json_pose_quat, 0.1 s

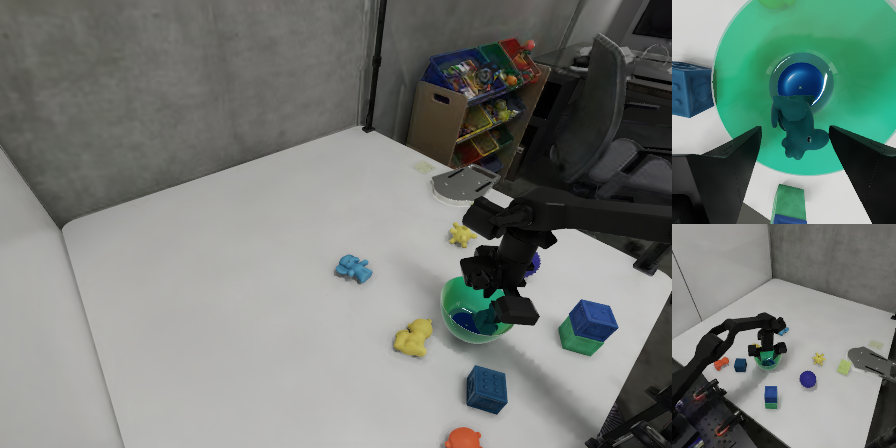R 484 -47 87, -7 5 -100, 70 -71 -8, 61. Camera 397 470 644, 57 -51 -65, -65 -76 3
{"arm": {"position": [0.484, -0.047, 0.087], "rotation": [0.035, -0.925, -0.377, 0.025], "gripper": 0.061}}

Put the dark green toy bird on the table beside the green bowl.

{"arm": {"position": [0.484, -0.047, 0.079], "rotation": [0.038, -0.927, -0.372, 0.030]}}
